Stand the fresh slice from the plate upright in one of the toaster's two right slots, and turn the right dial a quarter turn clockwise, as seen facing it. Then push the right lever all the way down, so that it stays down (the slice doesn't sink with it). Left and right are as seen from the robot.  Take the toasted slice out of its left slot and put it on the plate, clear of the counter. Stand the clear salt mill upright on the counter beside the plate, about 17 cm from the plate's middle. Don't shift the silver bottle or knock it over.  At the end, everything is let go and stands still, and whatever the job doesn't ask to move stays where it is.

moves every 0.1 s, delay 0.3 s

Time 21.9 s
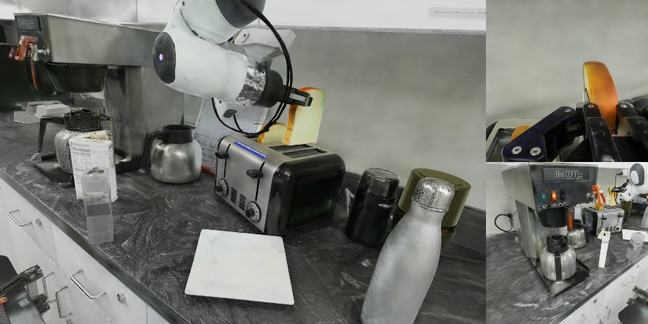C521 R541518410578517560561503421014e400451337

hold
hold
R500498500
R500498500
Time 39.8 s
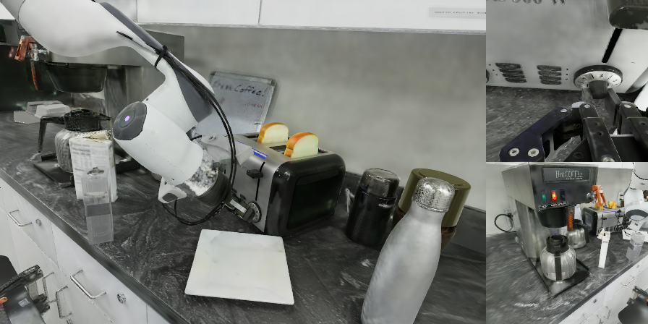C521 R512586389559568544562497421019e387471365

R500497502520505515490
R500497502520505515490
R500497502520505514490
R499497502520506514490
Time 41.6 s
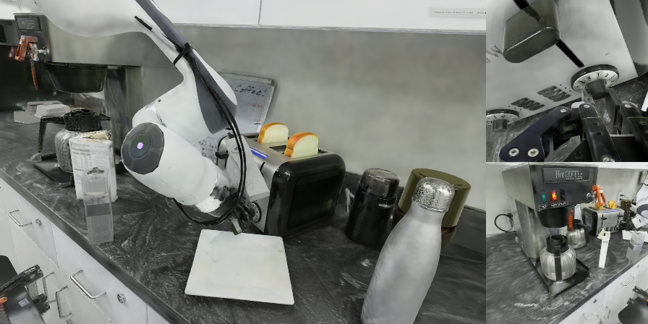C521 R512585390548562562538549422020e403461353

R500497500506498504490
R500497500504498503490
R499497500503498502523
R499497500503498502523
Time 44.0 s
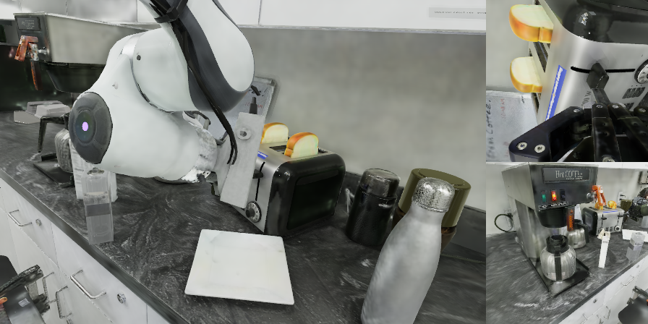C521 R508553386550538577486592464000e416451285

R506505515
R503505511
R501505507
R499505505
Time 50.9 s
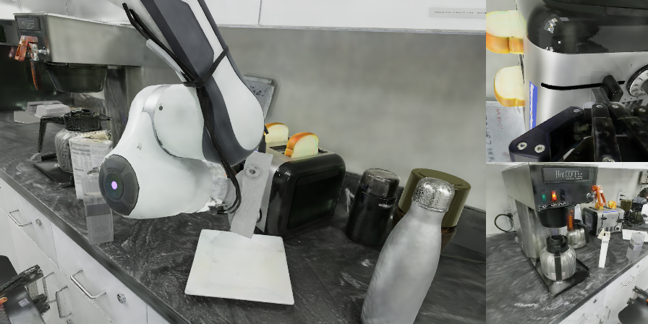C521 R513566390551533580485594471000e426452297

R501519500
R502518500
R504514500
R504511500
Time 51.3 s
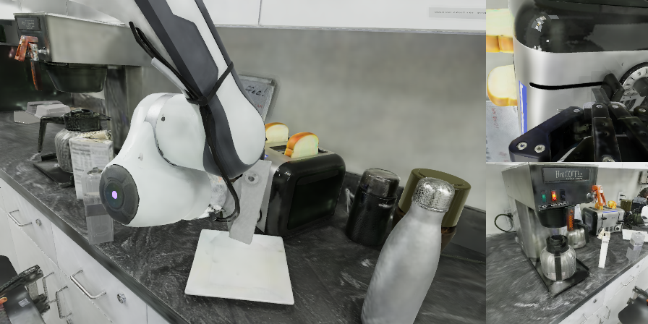C521 R513568390550533580485594470000e429454296

R504510500
R504510499
R504510499
R504510499
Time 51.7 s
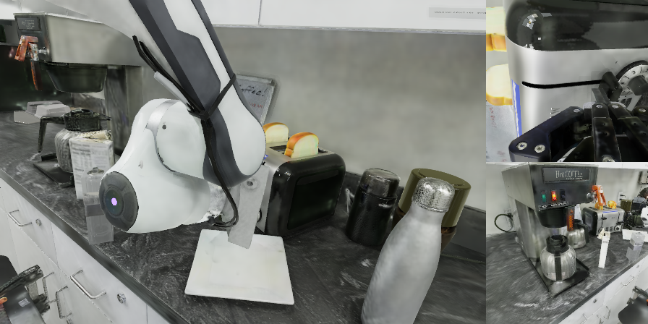C521 R512570391550532580486595471000e431455294

R504510499
R503510499
R503510498
R503510498
R503510498
R502505497
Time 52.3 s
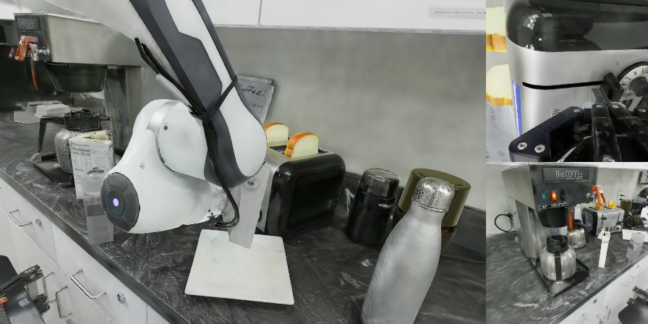C521 R513570391550532580486595471000e431455294

R501499497
R496490493498502500514
R492482490498502500509
R490482488493502496540
R490486486488502492538
R490491488483501488538
R492493490481502486528e403484623
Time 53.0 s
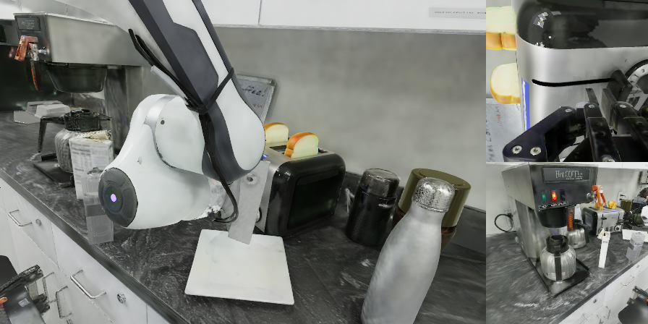C521 R512567391550531581486595472012e428454294

R494494490477502483519e395496630
R497493490474503479510e391508630
R501488491470503475500e385518629
R504480493465502469500e376528630
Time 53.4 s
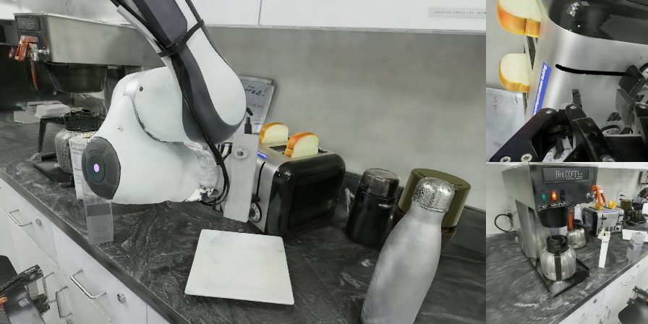C521 R509562390552533579495593464041e417448302

R505470498461500465500e364538634
R506461503459499464500e352548642
R507454509460497465500e342559651
R508449513462496467500e333572660
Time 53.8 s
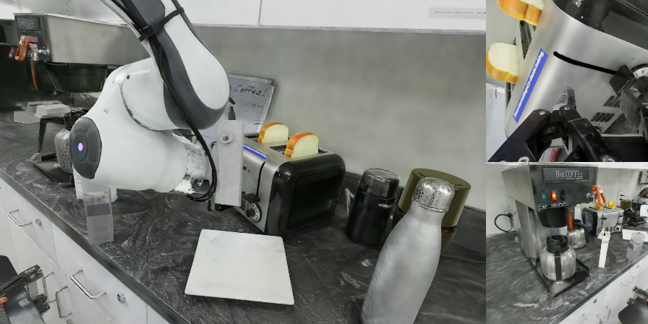C521 R507563389558540571507584446051e409446311

R509450517466497470500e328583670
R510453519469500472500e323594681
R509457526472502473500e321603689
R509458533473503474500e319610696
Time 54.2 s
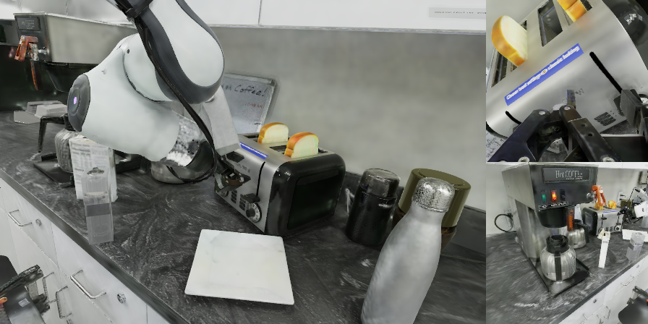C521 R508555392565544562536554424051e405446309

R508462544476504475500e321615700
R509466552479505476500e324619704
R510478557483506479500e328622707
R510490558486508482500e331626707
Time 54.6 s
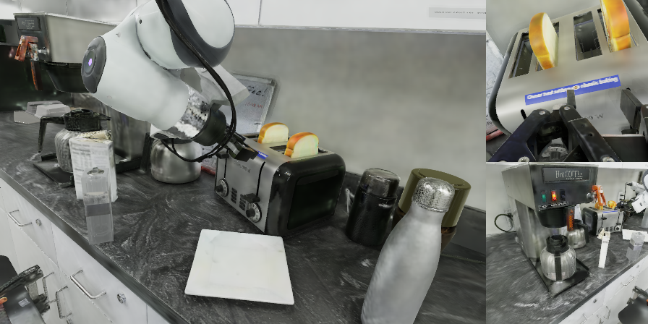C521 R509545399563545563557528423051e404446310

R511498549489510485500e331627702
R512495547491510484500e330628697
R513474547494509482500e324626686
R500500500500500500500
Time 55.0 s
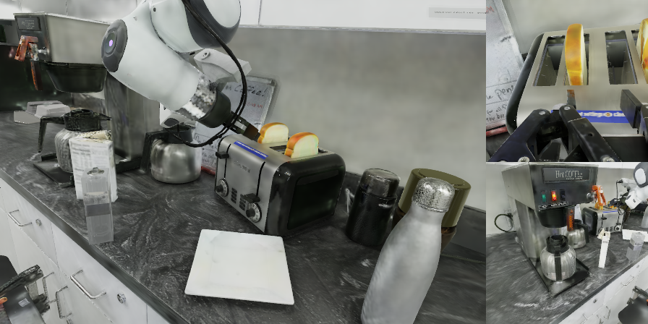C521 R509543410561547564566515426051e405446315

R500500500
hold
hold
hold
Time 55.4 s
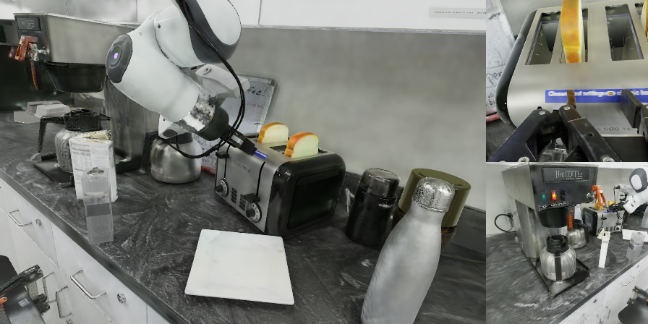C521 R508549410560551562565514425051e407447320

R501499501e500500500
R501497502e500500500
R502493504501500499500e499500500
R504489506502499499500e499500500
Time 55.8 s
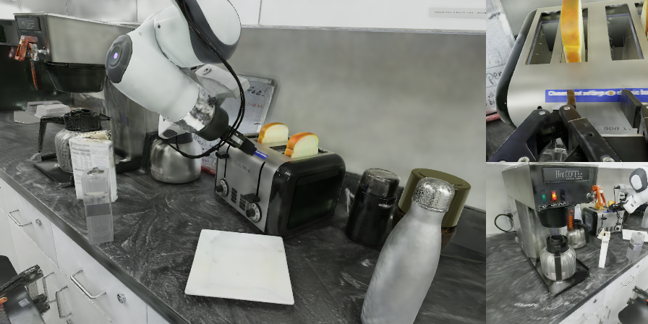C521 R508549410560551562565514425051e407447320

R505484509503499498500e499500499
R507479511503499498500e499500499
R509475513504499497500e499499498
R510472514504499497500e499499498
R510472514505499498500e499499498
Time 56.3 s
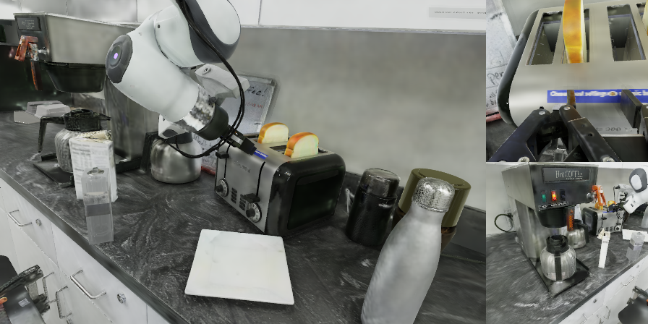C521 R508549410560551562565514426051e407447320

R510472513505499498500e499499497
R509474511504499498500e499499497
R508477509504499498500e500499497
R507480507503499498500e500499497
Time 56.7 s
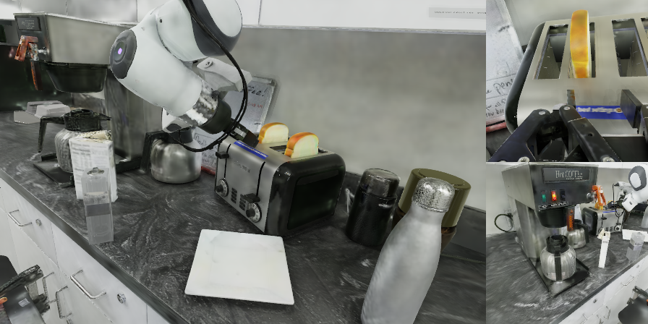C521 R510545413560548564566515427051e407447320

R506483505e500499497
R505485504
R504486504
R504486504
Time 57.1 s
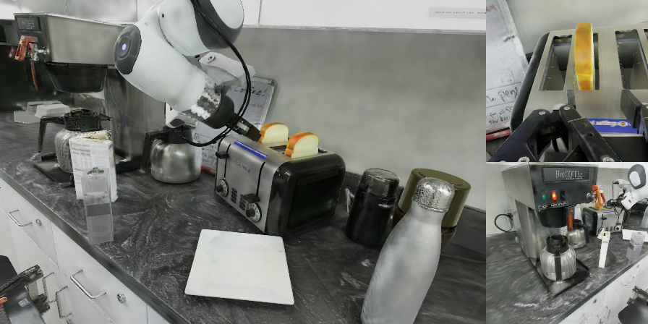C521 R511542415560546565567516427051e407447320

R504488503
R502491502
R500495500
R499498499
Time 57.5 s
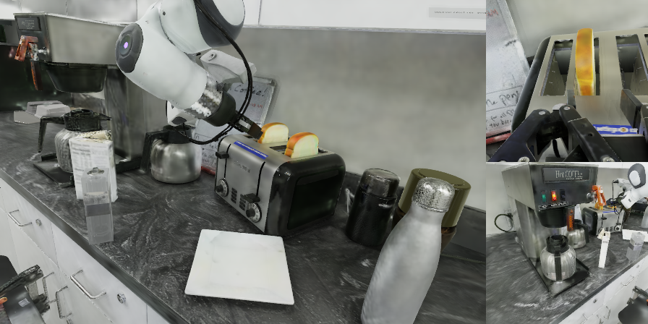C521 R512540416560545566567516428051e407447320

hold
R499501499
R499502499
R499502499
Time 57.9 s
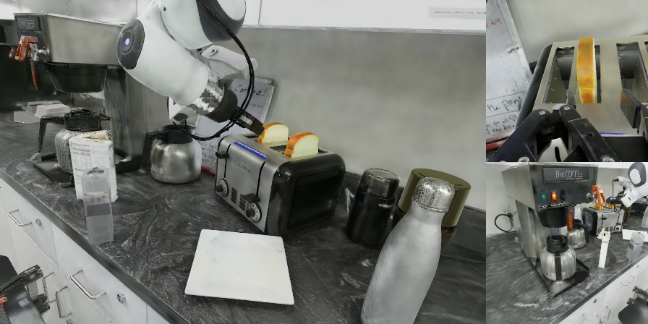C521 R512538417560544567568517428051e407447320

R499502499
R499502499
R499502499
R499502499
R499502499
R499502499
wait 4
R501500502
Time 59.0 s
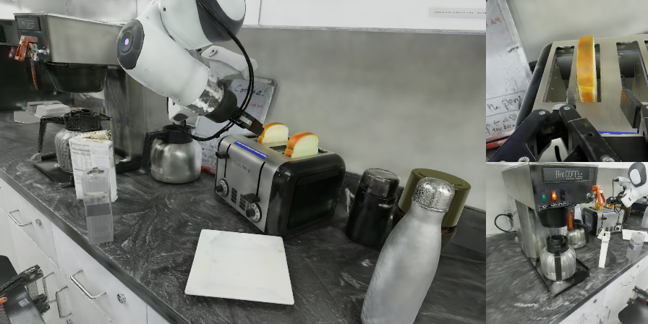C521 R512538416560544567568517428051e407447320

R502500505
R502500506
R503500509
R504500512
R505500512
R507500514
R508501515
R508502514
R508502515
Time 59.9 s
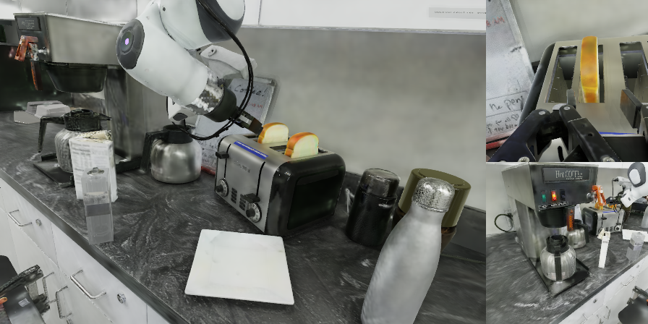C521 R511538418560544567568517429051e406447320

R508502515
R508502514
R507502512498502499500
R507502509498503498500
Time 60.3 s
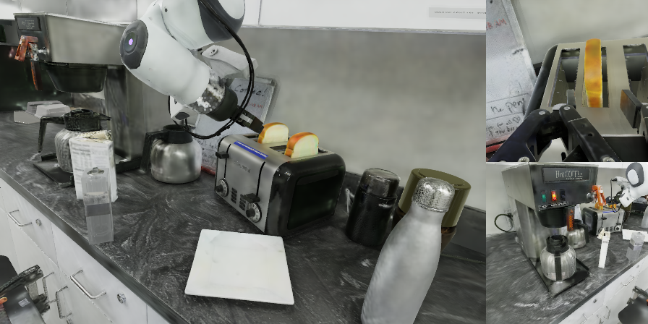C521 R512538419560544567568517429051e406448322

R506502507498503498500
R507501505498504498500e496504517
R508501504498503498500e495504517
R508500504498503498500
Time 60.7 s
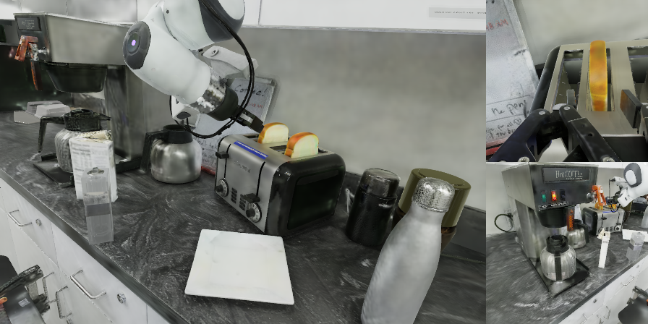C521 R512538422560544567568516429051e406448324

R507500505498503498500
R507500504498504498500
R505500502498503497500
R503500500498503497500
